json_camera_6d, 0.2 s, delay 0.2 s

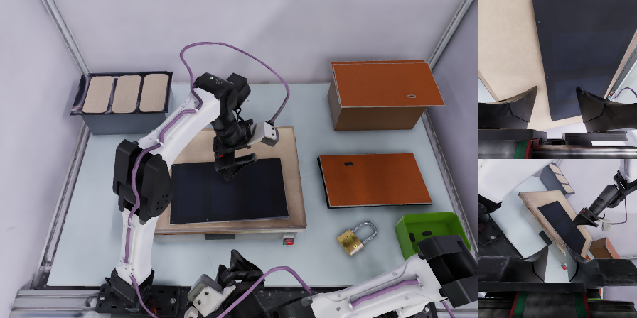R -23 210 725, -51 -60 61, 59 -77 -26, 38. L -22 12 931, 33 63 70, 2 74 -68, 85. Camera 937, -2 -54 -84
{"right": {"position": [-0.023, 0.210, 0.725], "rotation": [-0.624, -0.228, -0.748, 0.588, -0.767, -0.257], "gripper": 0.038}, "left": {"position": [-0.022, 0.012, 0.931], "rotation": [0.944, -0.233, -0.232, 0.016, 0.737, -0.676], "gripper": 0.085}}

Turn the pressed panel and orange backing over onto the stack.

{"right": {"position": [-0.021, 0.207, 0.723], "rotation": [-0.616, -0.248, -0.747, 0.618, -0.740, -0.264], "gripper": 0.038}, "left": {"position": [-0.021, 0.017, 0.934], "rotation": [0.944, -0.234, -0.234, 0.016, 0.738, -0.675], "gripper": 0.086}}
